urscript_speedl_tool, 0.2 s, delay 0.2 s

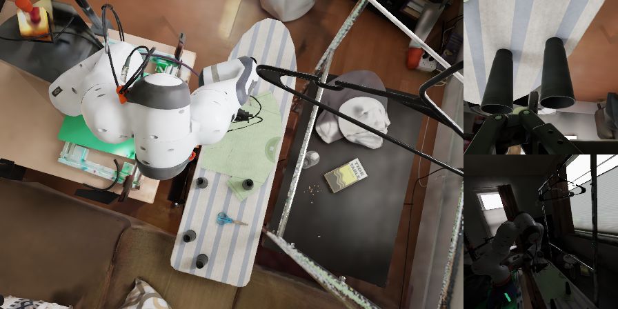R -18 1168 485, 2 76 65, -100 -1 4, 67. Camera 1425, 0 99 16, 100 0 0

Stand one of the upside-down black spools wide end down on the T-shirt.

speedl(in_tool([-0.001, 0.001, 0.001, 0.00, 0.00, 0.00]), a=5)
rq_move(53)
